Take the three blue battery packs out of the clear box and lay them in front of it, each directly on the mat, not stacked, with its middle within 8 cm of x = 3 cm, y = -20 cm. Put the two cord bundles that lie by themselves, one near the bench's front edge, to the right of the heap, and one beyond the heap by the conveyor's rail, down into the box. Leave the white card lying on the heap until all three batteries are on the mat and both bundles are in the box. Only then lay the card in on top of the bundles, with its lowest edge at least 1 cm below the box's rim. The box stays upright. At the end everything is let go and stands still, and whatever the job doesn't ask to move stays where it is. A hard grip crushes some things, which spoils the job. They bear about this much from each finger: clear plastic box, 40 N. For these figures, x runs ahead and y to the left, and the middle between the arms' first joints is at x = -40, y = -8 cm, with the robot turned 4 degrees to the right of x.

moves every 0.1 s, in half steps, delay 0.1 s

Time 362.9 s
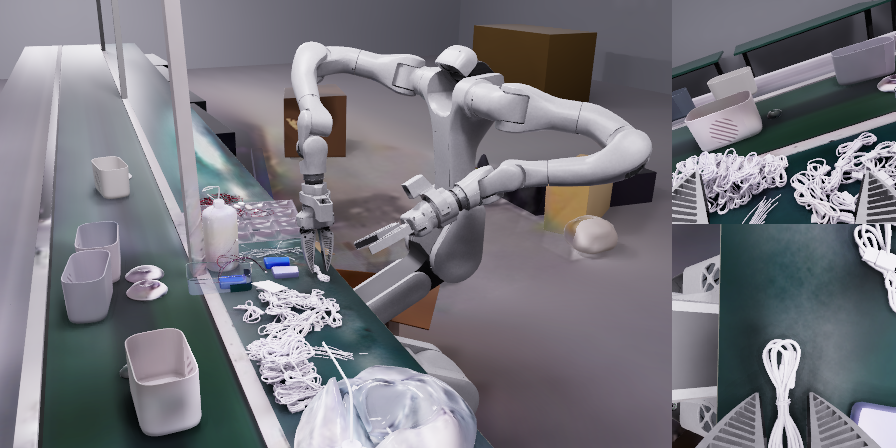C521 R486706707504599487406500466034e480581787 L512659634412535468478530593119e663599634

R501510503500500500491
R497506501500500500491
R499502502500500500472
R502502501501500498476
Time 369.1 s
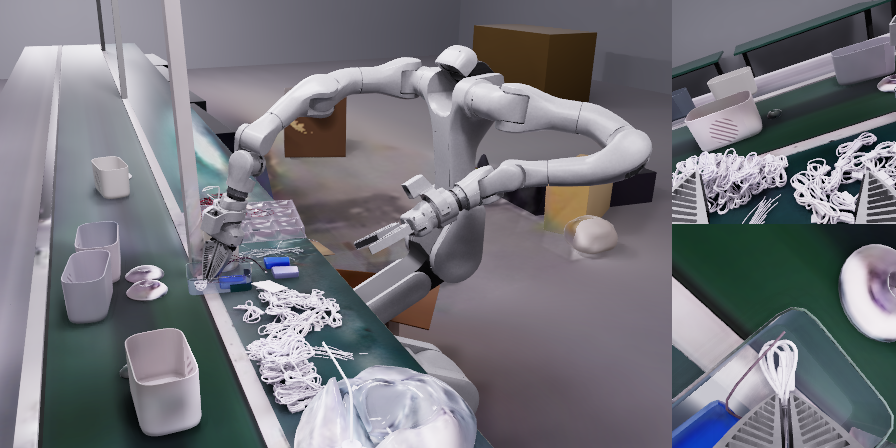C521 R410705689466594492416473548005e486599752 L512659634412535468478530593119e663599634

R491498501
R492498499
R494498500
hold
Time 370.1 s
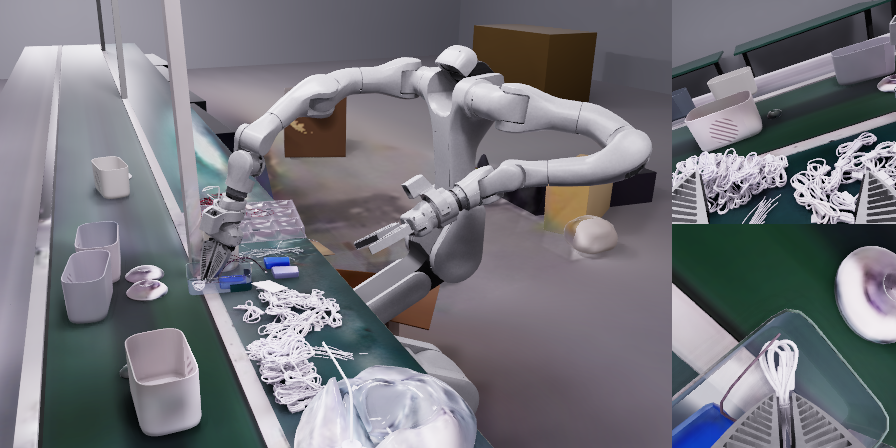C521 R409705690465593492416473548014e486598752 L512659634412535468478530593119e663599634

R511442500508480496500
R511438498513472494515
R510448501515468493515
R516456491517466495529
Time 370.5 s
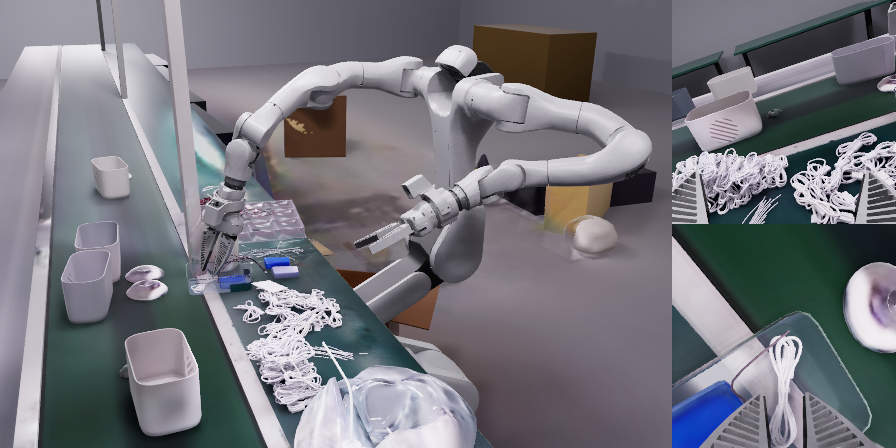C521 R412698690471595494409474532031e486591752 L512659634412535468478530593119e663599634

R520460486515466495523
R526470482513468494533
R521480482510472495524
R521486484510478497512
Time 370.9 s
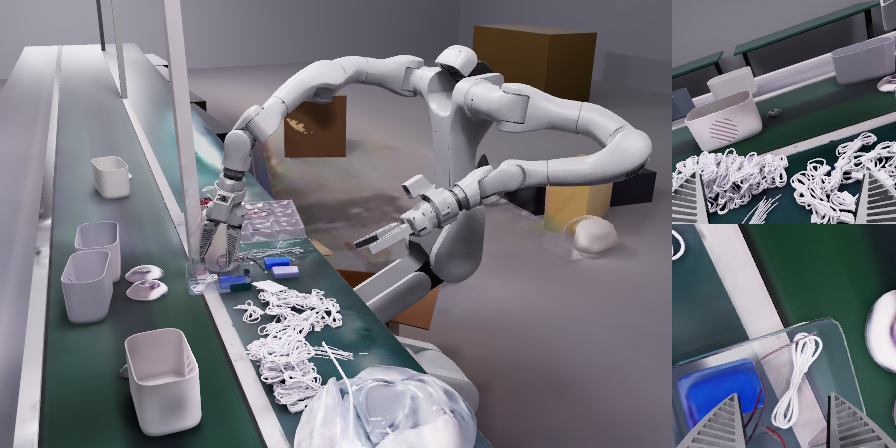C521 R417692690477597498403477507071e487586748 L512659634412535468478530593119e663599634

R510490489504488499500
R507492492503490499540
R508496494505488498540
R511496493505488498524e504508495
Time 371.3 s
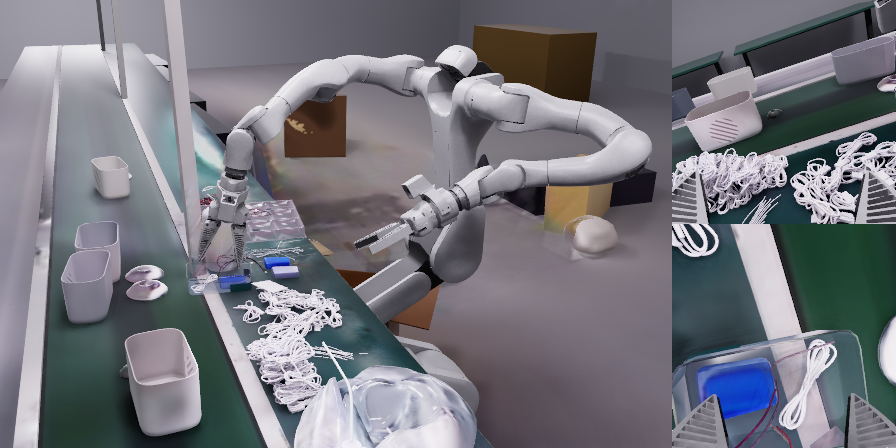C521 R420691688479598500402479496105e488585746 L512659634412535468478530593119e663599634

R510496491503490499507
R515504499503492497500
R513502498505490498500
R510500495505492498500
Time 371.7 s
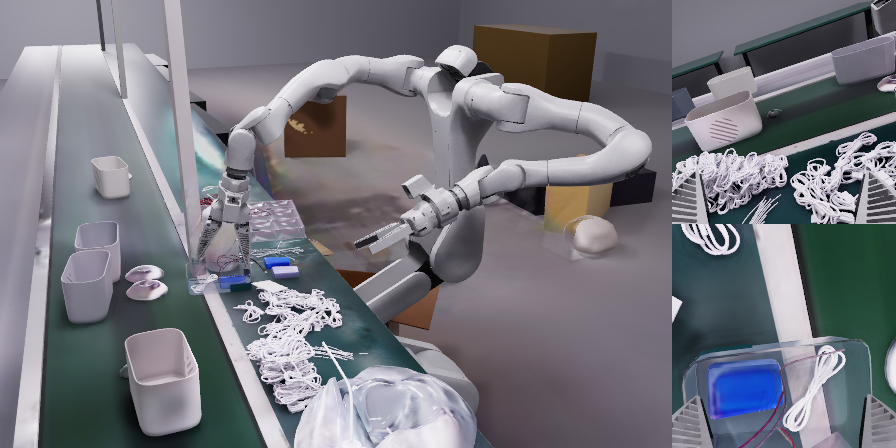C521 R422691688480598502403480488119e488586746 L512659634412535468478530593119e663599634

R505496493
R501500496
hold
hold
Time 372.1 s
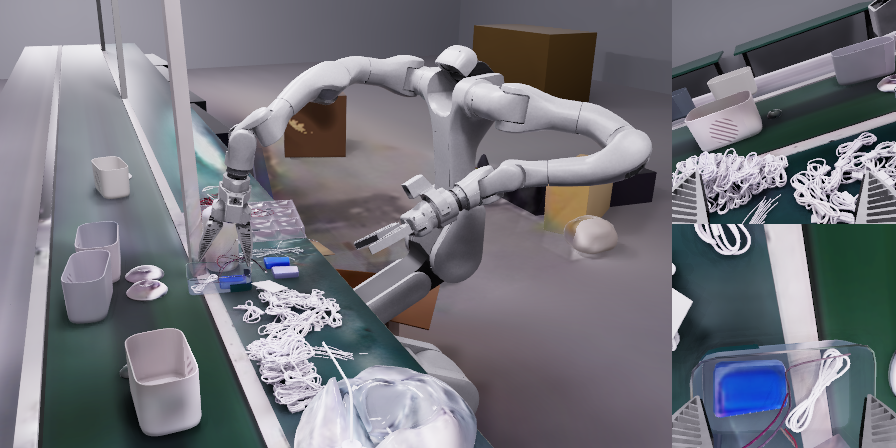C521 R423691687480598503403481485119e489586744 L512659634412535468478530593119e663599634

R499514497500498500500
R499528496498494499500
R503536497
R504536501
R504534501
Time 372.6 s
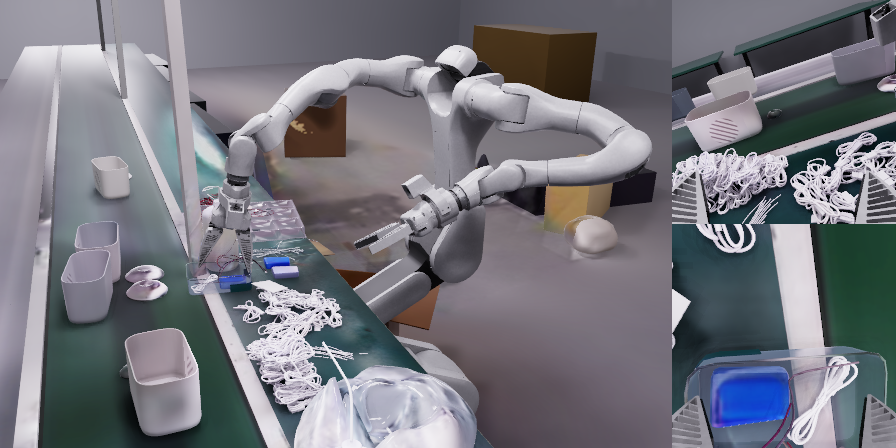C521 R422696686481598502403481482119e489589745 L512659634412535468478530593119e663599634

R503532499
R501528498
R501526498
R501522498
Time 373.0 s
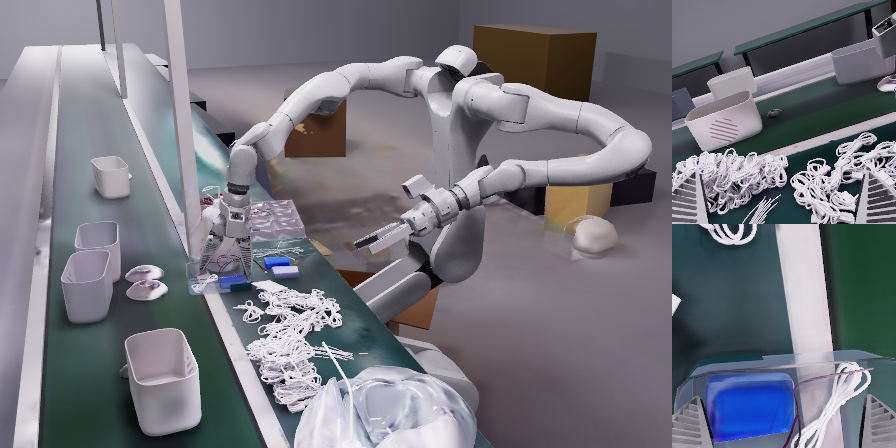C521 R422702687480598502403481482119e490594744 L512659634412535468478530593119e663599634

R501518498e512536491
R509514499501502496483e512532491
R520514509503504492483
R525508496501500492478
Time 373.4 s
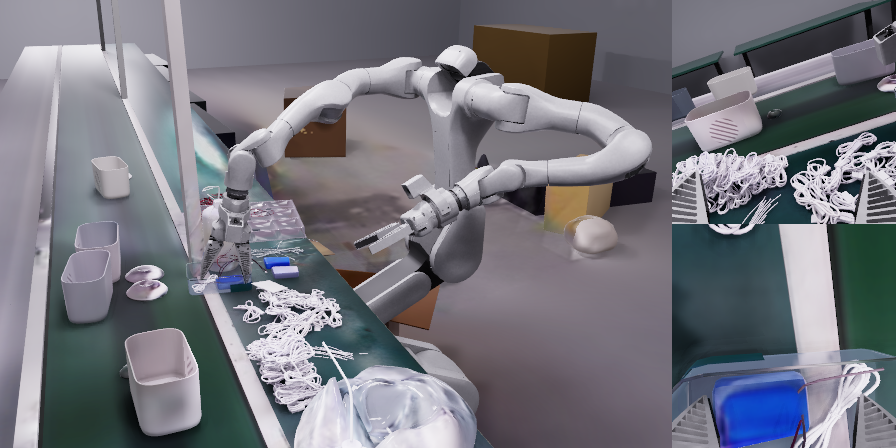C521 R422705687481598503403482482105e492600742 L512659634412535468478530593119e663599634

R526508499500502489486
R513504498499502496468
R505502498500500500476
R505484498500500500487
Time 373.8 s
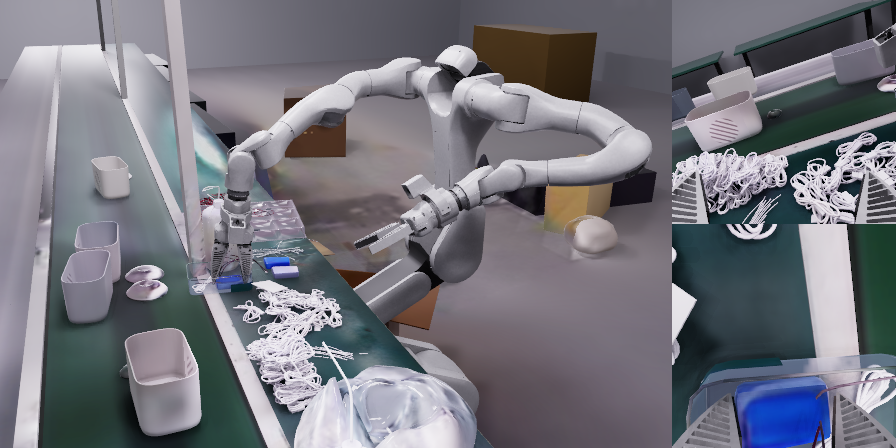C521 R425706687485599503402486483075e493601741 L512659634412535468478530593119e663599634

R509468499499500497487
R507426498499502497487e475442523
R498392499e474426525
R494428506
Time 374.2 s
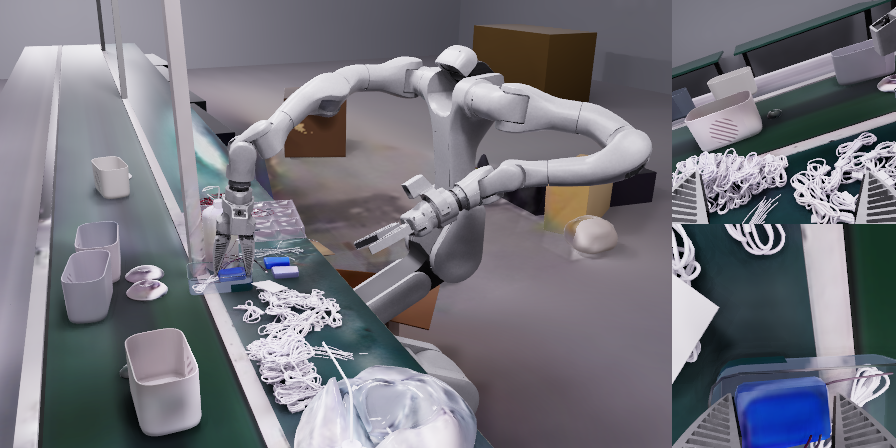C521 R428697686487599503402488482075e490594744 L512659634412535468478530593119e663599634

R490468503
R498492499
R500494500
R498494499
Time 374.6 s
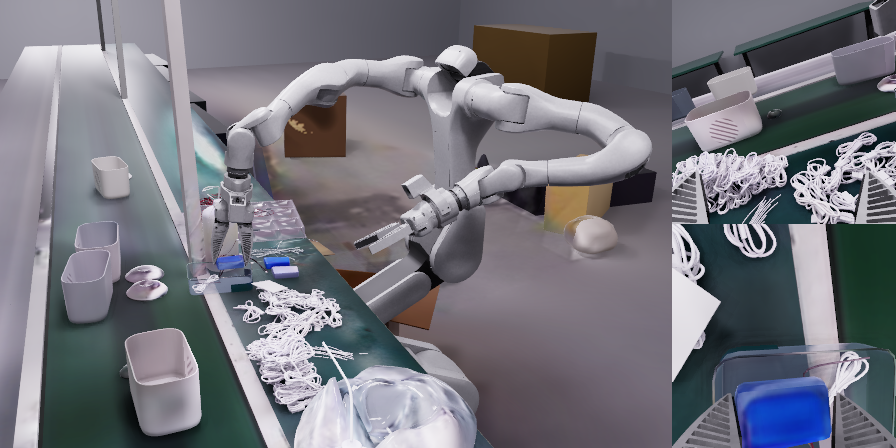C521 R427691687487599503402487482075e489589745 L512659634412535468478530593119e663599634

R497494497
R499496497
hold
hold
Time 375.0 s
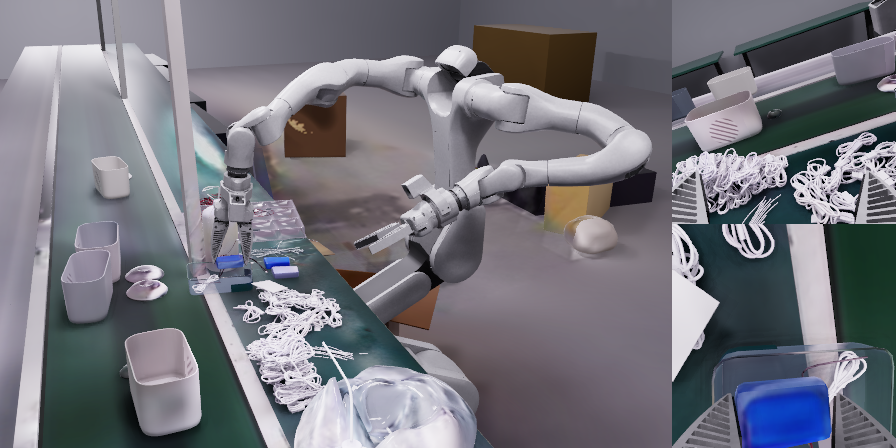C521 R427691687486599503402487483075e488588746 L512659634412535468478530593119e663599634

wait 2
R524498515
R550496533500502500490
R562492545501504498490
R540492536
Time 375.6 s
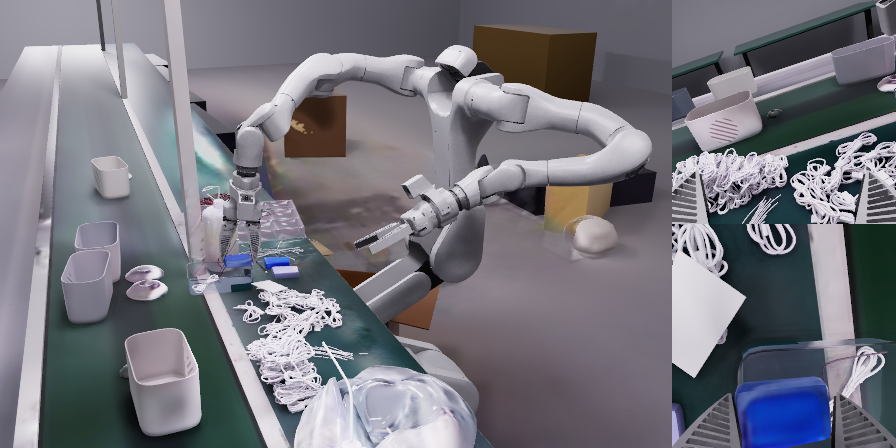C521 R433690690486599503402487483074e485583752 L512659634412535468478530593119e663599634

R541496534500504500490
R555496536
R565498544501504498490
R544498532
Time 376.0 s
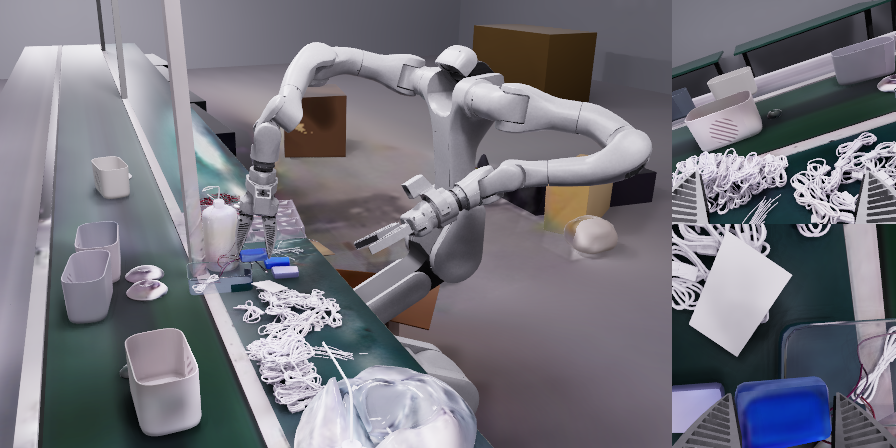C521 R443689697485599503402486485074e482578761 L512659634412535468478530593119e663599634

R544500532
R557500537501504498490
R565502544
R547508536e498480525
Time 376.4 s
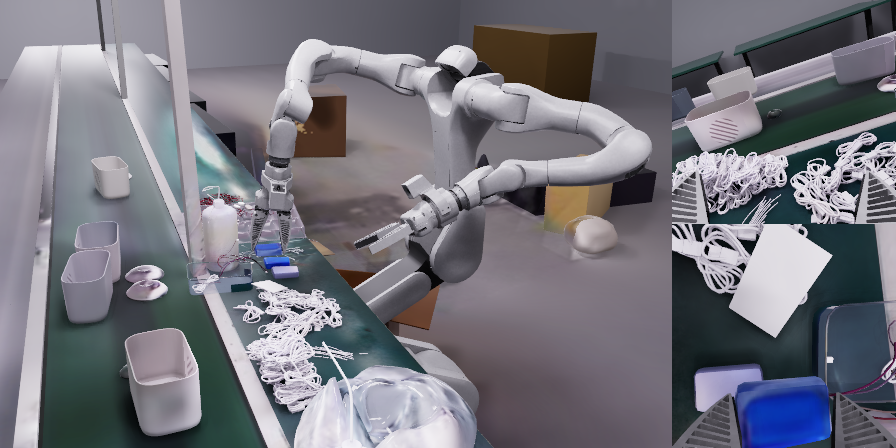C521 R453688703485599503402486487074e481577768 L512659634412535468478530593119e663599634

R549512534501502498490e500474523
R550500526497502501490
R562506535498504499490
R543504528
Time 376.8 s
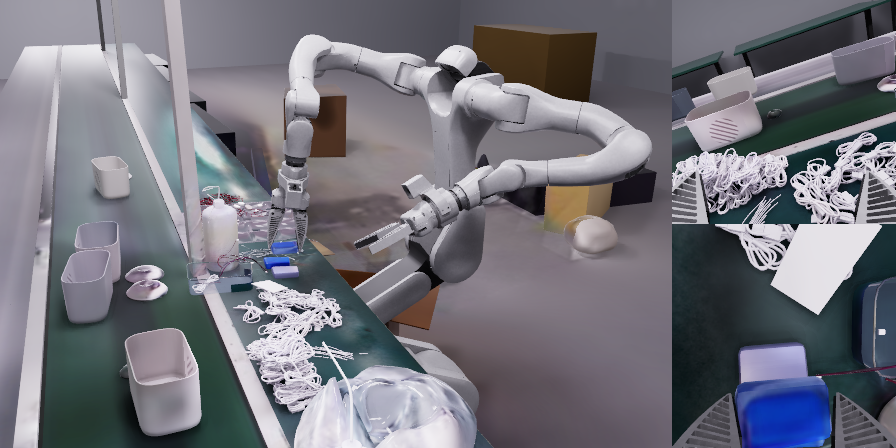C521 R463689710486599504402486489074e480574774 L512659634412535468478530593119e663599634

R543514528e504474512
R554524532501502498490e504470512
R555522526
R540516518498502499490
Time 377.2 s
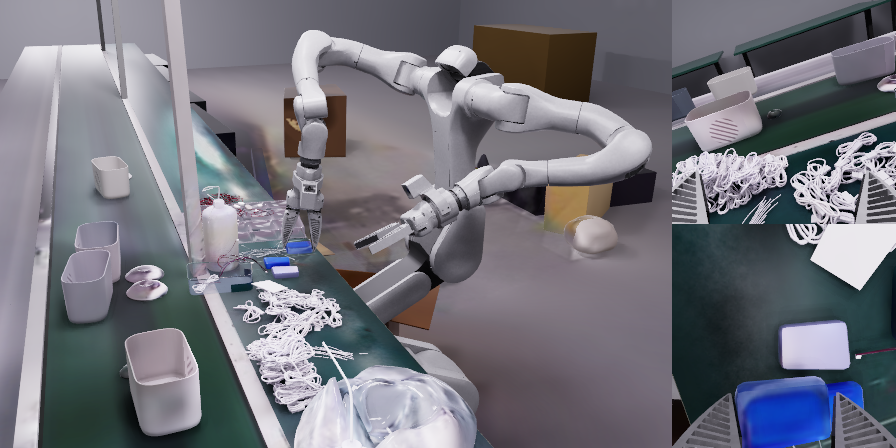C521 R473693717486599504401486491074e480571778 L512659634412535468478530593119e663599634

R528526512
R518534509501504498490e500500494
R522540510e499502491
R515528501
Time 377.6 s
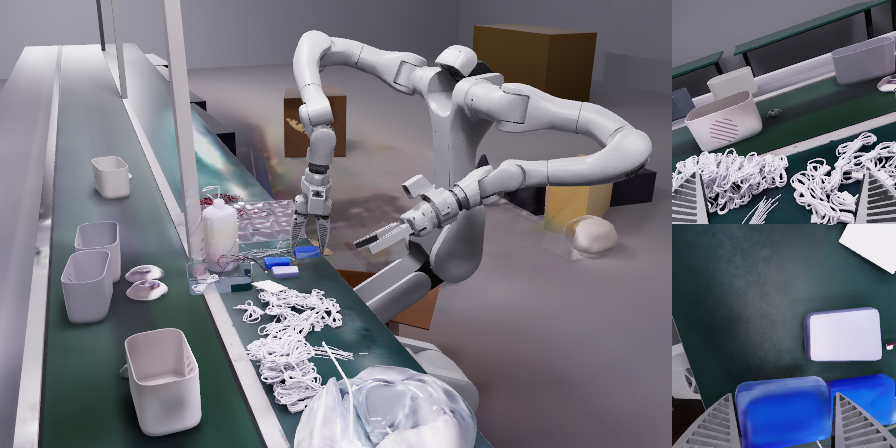C521 R478698720486599505401487492074e480572780 L512659634412535468478530593119e663599634

R512524502
R515524505
R515520505
R513518505499502497490
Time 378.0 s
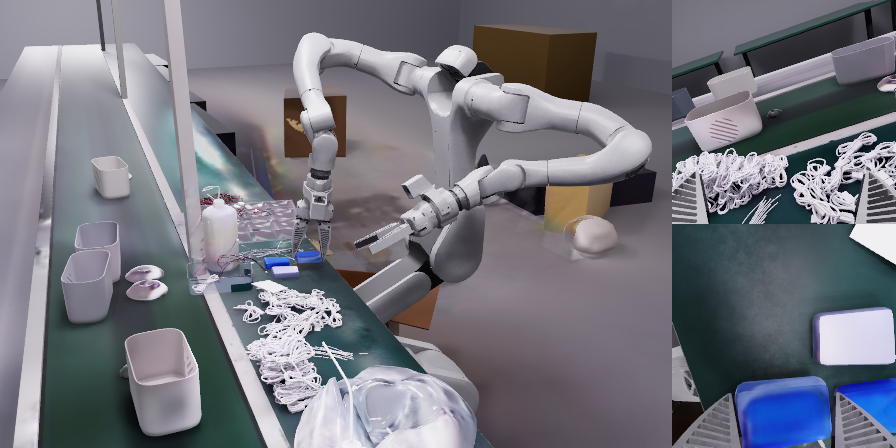C521 R478701720486599505401486492074e480573779 L512659634412535468478530593119e663599634

R513518505
R511516504
R511516504
R509514503
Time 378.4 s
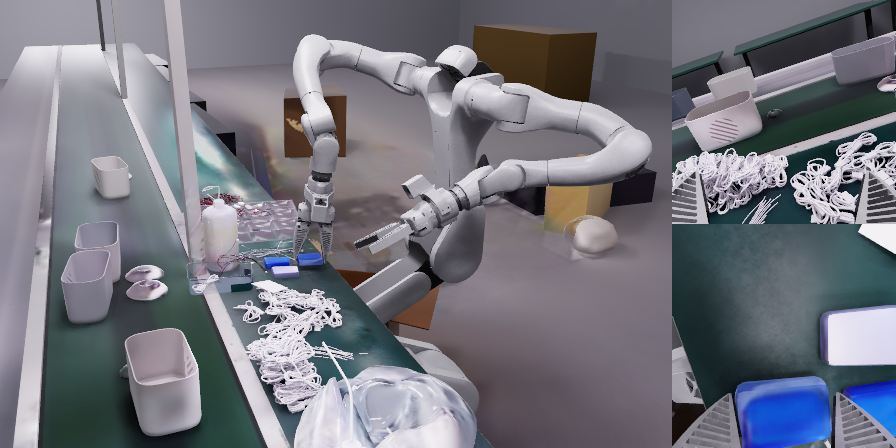C521 R479703721486599504401486493074e480574779 L512659634412535468478530593119e663599634

R508512503
R506508502
R504506501
R504506499
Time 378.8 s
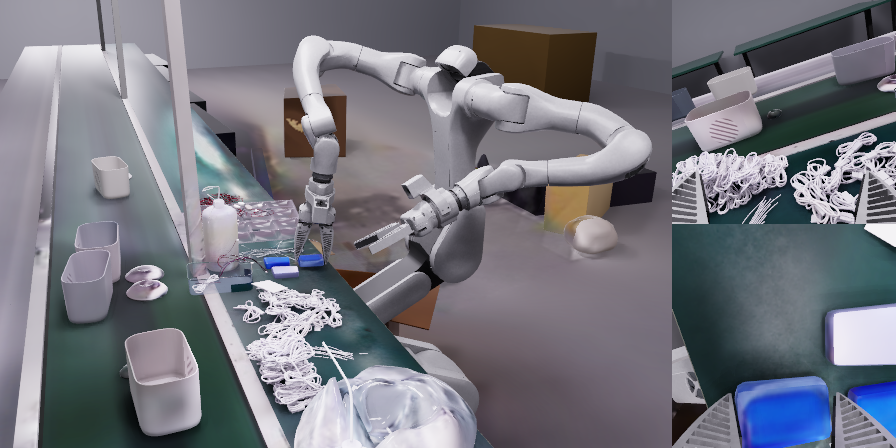C521 R480704721487599504401487493074e480575779 L512659634412535468478530593119e663599634

R504506499
R504504501
hold
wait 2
R502500501500502500514
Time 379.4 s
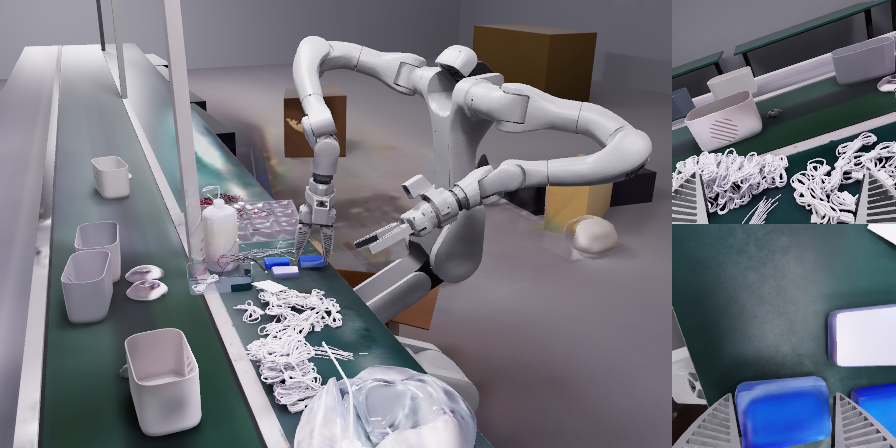C521 R480705721487599504401487493074e480575779 L512659634412535468478530593119e663599634

R502498501500502500513
R498458487500500500510
R490418473
R474422455499496502500
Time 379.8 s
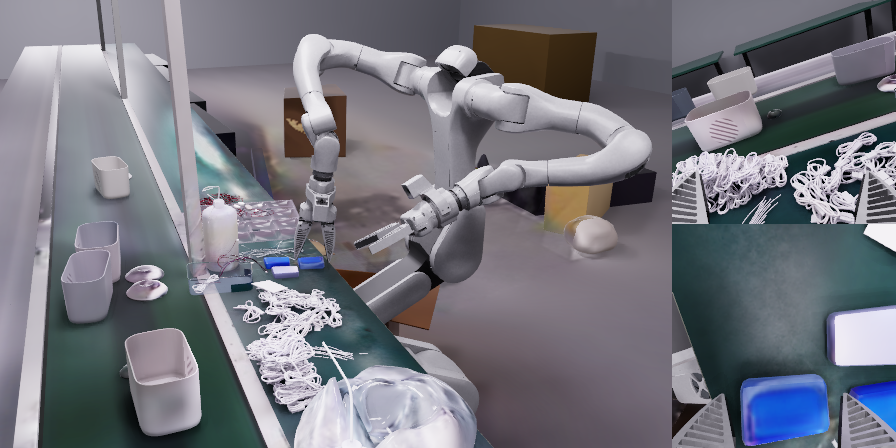C521 R481700720487599504401488494085e480573778 L512659634412535468478530593119e663599634

R464446447499496502500
R462458446499494504500
R461470442497490503500
R461478437495486502500e507482469
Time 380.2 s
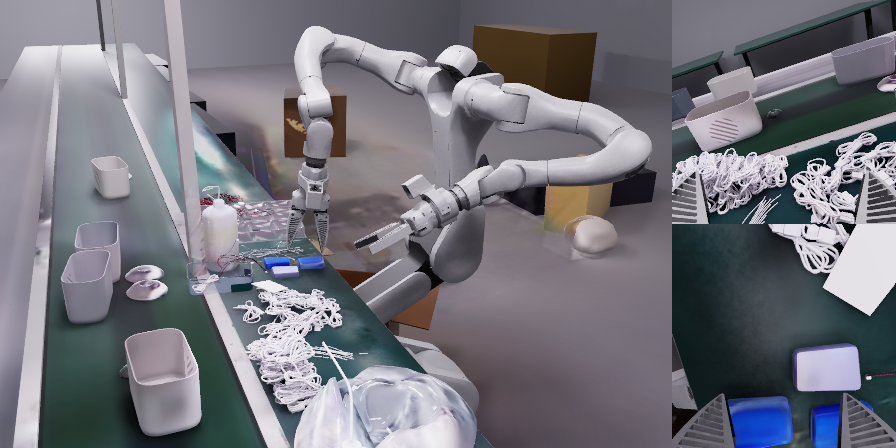C521 R475690709487599502401487490085e481568773 L512659634412535468478530593119e663599634

R466484441495484502500e509482469
R462484433492484504493
R463488432492484504493
R465492430493484502500
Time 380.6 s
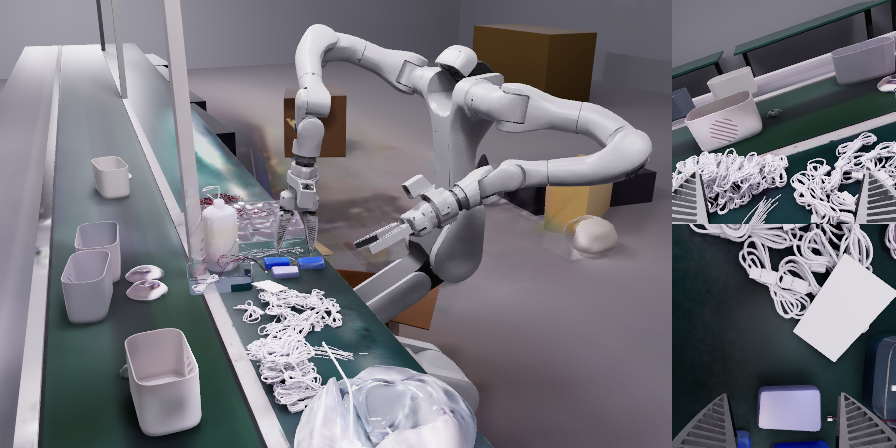C521 R468688697486599497403485479080e482566767 L512659634412535468478530593119e663599634

R470496430491484501494
R467498431491484501494
R468500435493486502500
R466502435493486502494
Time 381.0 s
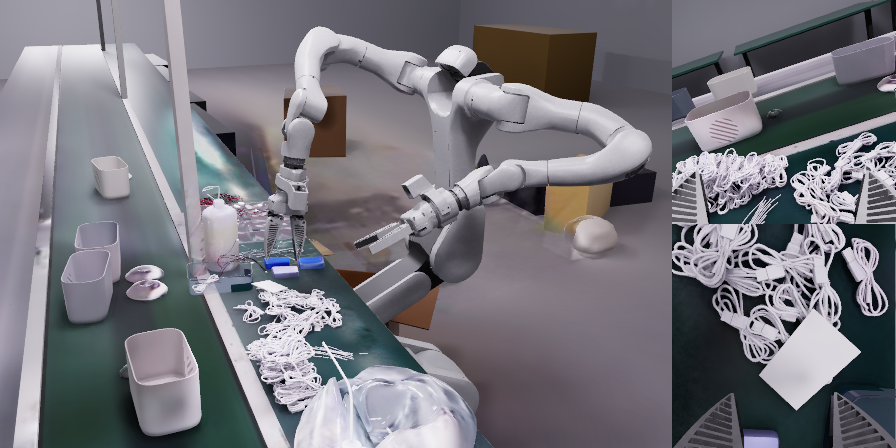C521 R461687683486598490406483469071e483567762 L512659634412535468478530593119e663599634

R466506433493484502494
R466506433493484502500
R468508434494484500495
R468508435494484500494
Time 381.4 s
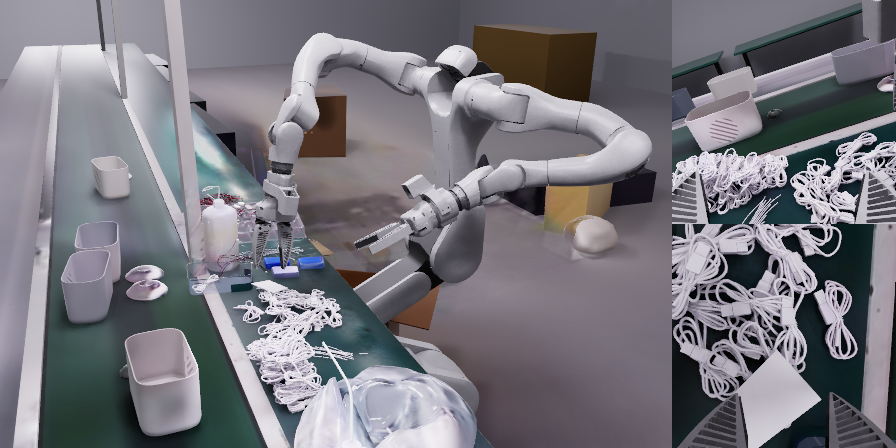C521 R454688670486598484411481460063e484571756 L512659634412535468478530593119e663599634

R471508439493486502500e506544472
R482508460496492501500e504536482
R492516469496494499488
R488516468497492501488
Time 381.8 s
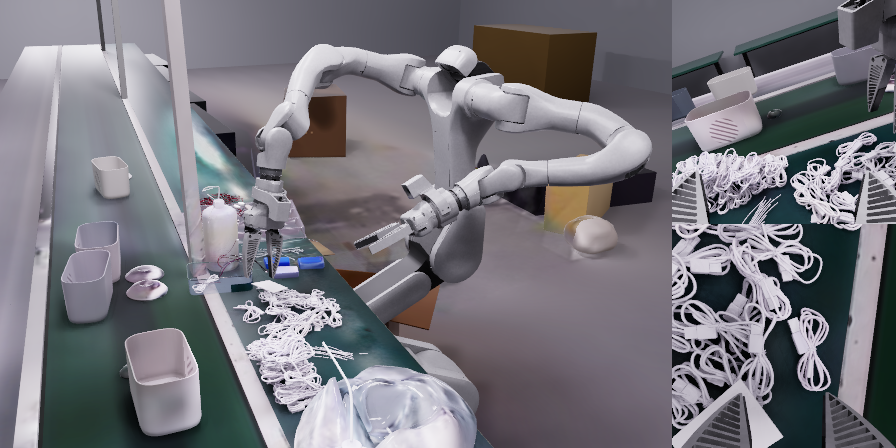C521 R449689661487597479414479453055e486578751 L512659634412535468478530593119e663599634

R488516474497492501500
R491514478497494501500
R491512482497496501500
R495508485498496499500
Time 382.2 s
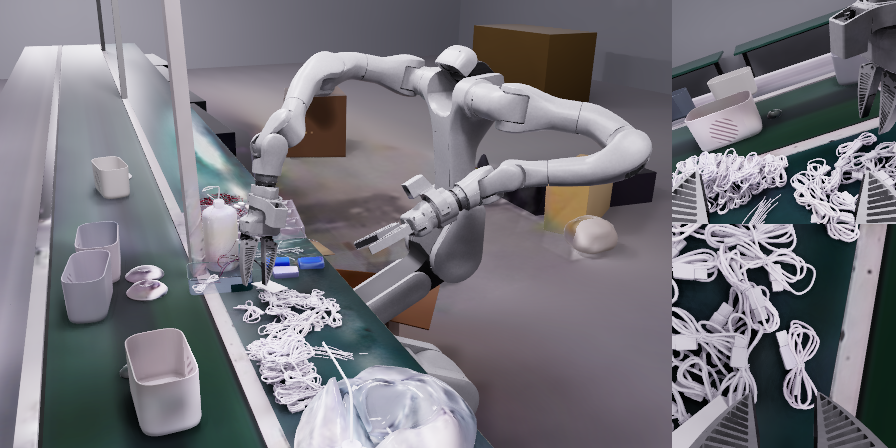C521 R446692656488597477417477449045e487582748 L512659634412535468478530593119e663599634

R495506490
R493506489497496501500
R495506490
R493504491
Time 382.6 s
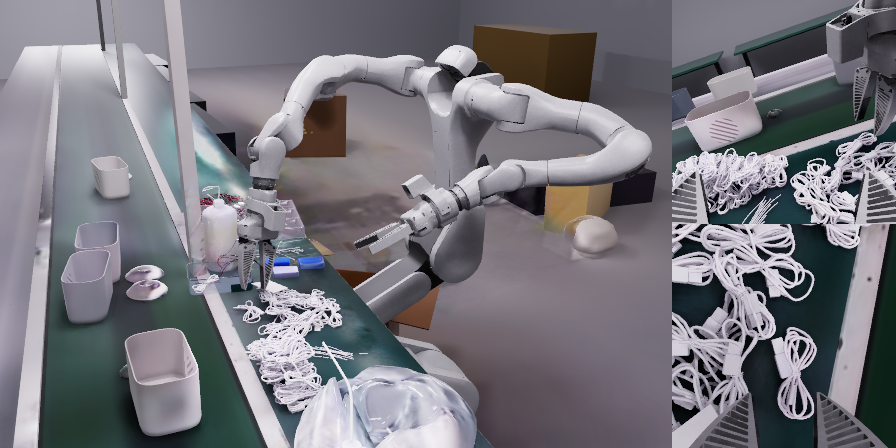C521 R446694654489596475418477447045e487585747 L512659634412535468478530593119e663599634

R491504490499498502500
R496504494
hold
hold
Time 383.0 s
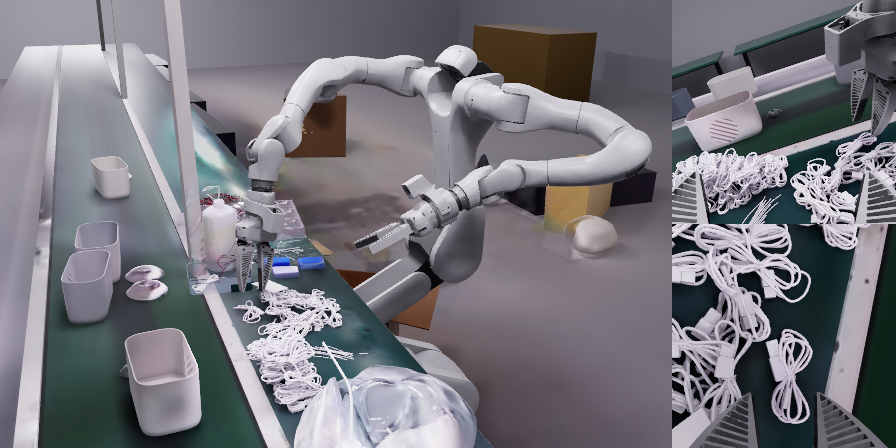C521 R445694653488596475419476447045e488587746 L512659634412535468478530593119e663599634

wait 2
R494516481496498501500
R492532463492496504500
R495540471
R502538484
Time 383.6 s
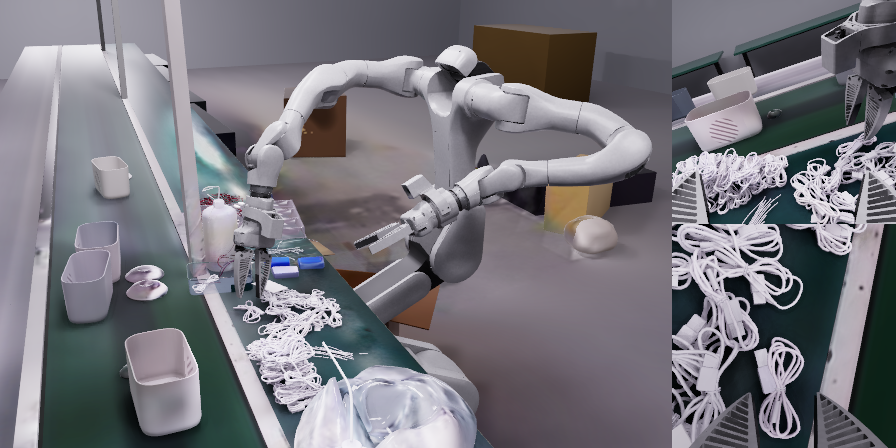C521 R443698648487595472420473446045e489591745 L512659634412535468478530593119e663599634

R499530491
R500524494
R499518496
R501514496e511526493
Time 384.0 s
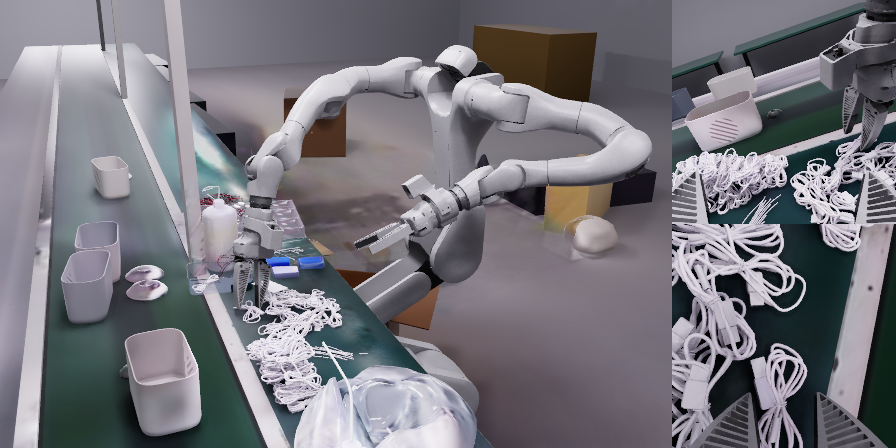C521 R443704646487595471420473446045e492597742 L512659634412535468478530593119e663599634

R501512498501500498487e508524494
R499516504501504498487
R500506500500502500463
R503502499500500500470
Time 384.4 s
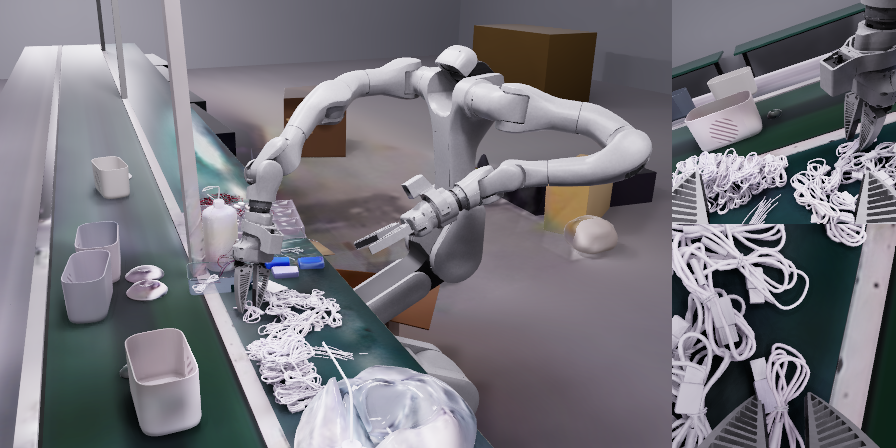C521 R443706646487595472420473446021e493600741 L512659634412535468478530593119e663599634

R501484504501500498490
R500468506498502499491
R497448509498502499491
R493436513e479460524
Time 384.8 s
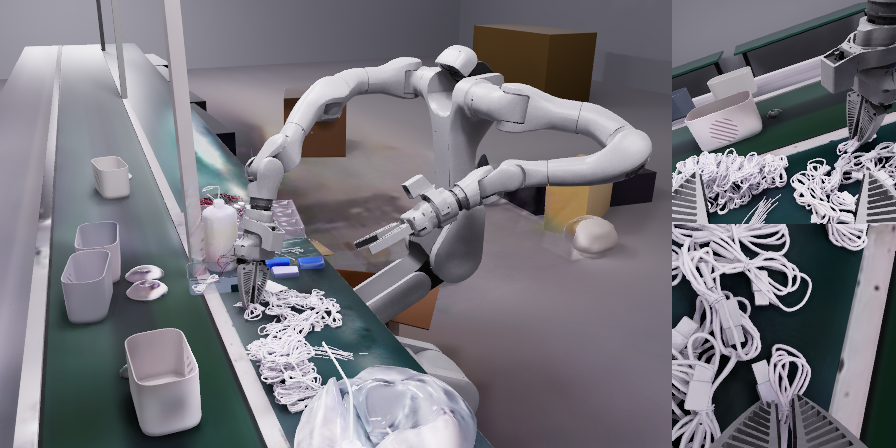C521 R444703647488595472420474445011e491597743 L512659634412535468478530593119e663599634

R492430512e481462525
R490436518
R490458511
R493480502
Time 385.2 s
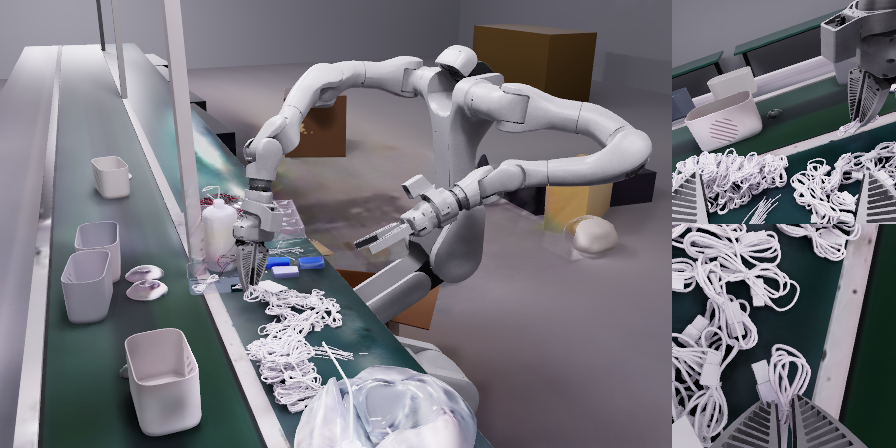C521 R443692650488595472420474446011e488590747 L512659634412535468478530593119e663599634

R498492499
R501492498
R501492498
R501492498
R501496498
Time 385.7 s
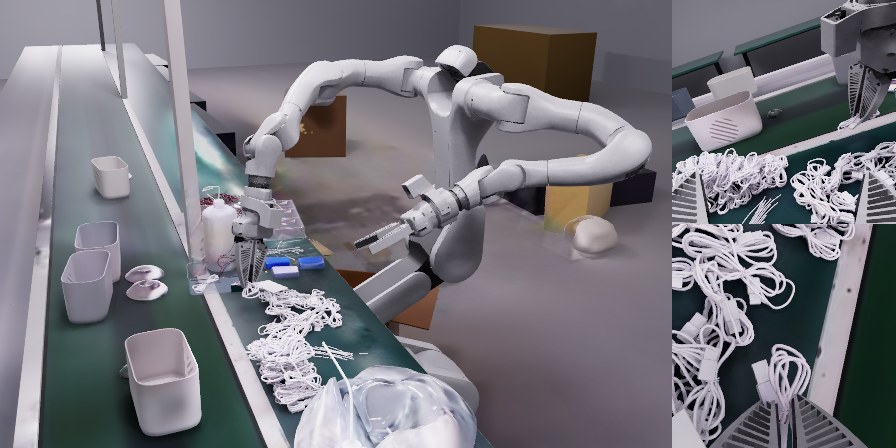C521 R442691650487595472420473446011e487589748 L512659634412535468478530593119e663599634

hold
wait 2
R491490520505484504491
R483482541508470507491
R476478549509462510491
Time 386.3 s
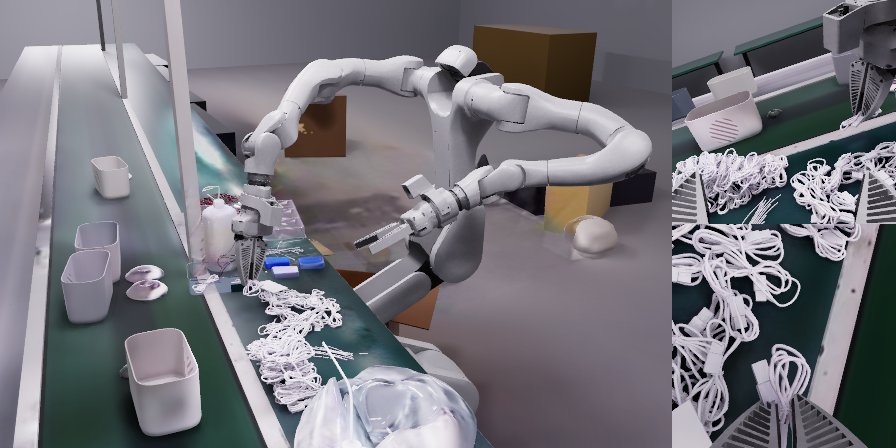C521 R442690652489596473424474440011e486587749 L512659634412535468478530593119e663599634

R476478549512462508491
R476480549512462508491
R474480550509462510491
R473480552509462510491
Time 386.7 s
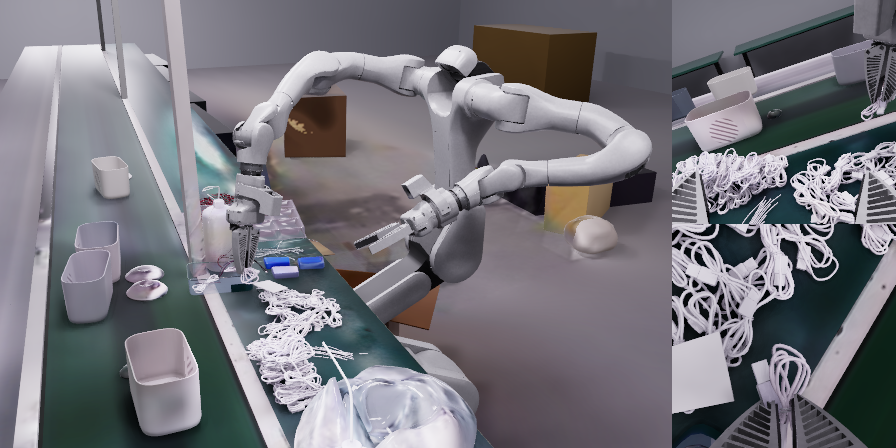C521 R438686662490597477445475420010e484582755 L512659634412535468478530593119e663599634

R478482551510462508491
R477486553512462508491e493498527
R474488555512462508491e493502525
R481498555511462506491
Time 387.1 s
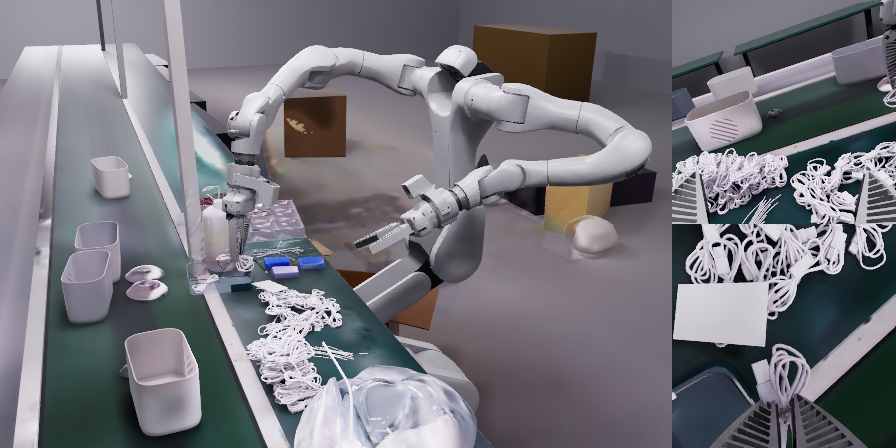C521 R433682672489598482470479407010e482579761 L512659634412535468478530593119e663599634

R479506558510462508491
R479516554512462508491
R481522548512462508491
R489542536511462506491
